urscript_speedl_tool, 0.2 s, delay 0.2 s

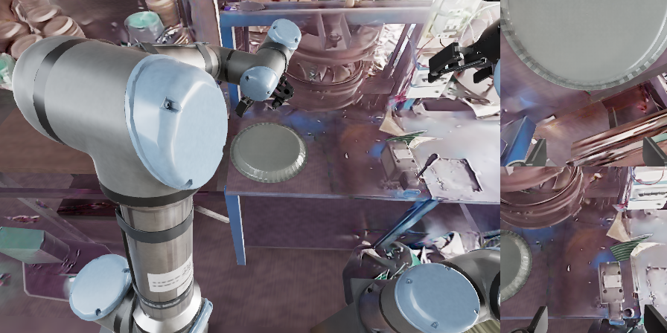R 407 345 469, 2 89 46, 100 1 -5, 88. L -23 601 684, -32 92 24, -53 4 -85, 88. Camera 783, -1 81 59, 100 2 0

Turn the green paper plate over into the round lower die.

speedl(in_tool([0.000, 0.000, 0.000, 0.00, 0.00, 0.00]), a=5) # right
rq_move(0) # right
speedl(in_tool([0.000, 0.003, 0.188, 0.00, 0.02, 0.00]), a=5) # left
rq_move(0) # left
